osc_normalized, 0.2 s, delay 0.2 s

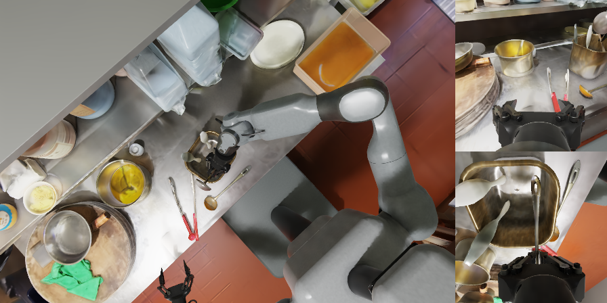R 446 124 192, -13 56 -82, -97 -23 0, 10. L 291 454 170, 75 -31 -58, -38 -93 0, 89. Camera 410 66 1319, 5 -5 -100, -67 -74 0

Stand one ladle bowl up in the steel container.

[0.007, -0.014, -0.057, 0.000, 0.000, 0.000, 1.00, 0.000, 0.000, 0.000, 0.000, 0.000, 0.000, -1.00]
